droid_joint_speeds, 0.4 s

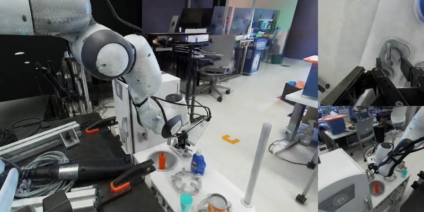R joints 7 94 7 -61 -12 176 -96, 711 183 73, 35 15 -93, -85 -36 -38, 35. Camera 222 -418 647, 44 80 -41, 88 -48 0

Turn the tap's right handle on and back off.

[0.01, 0.01, 0.00, 0.01, 0.02, 0.00, -0.02, 0.59]
